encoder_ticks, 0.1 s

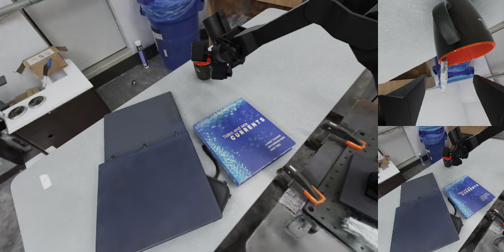R joints -12 130 91 2 24 -147, 573 -194 122, 64 -54 -55, 74 63 24, 55. Camera 228 323 516, 45 -40 -80, -79 -60 -14
1910,3527,3088,2072,2316,374,55

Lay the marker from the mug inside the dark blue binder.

1911,3532,3096,2068,2319,369,58
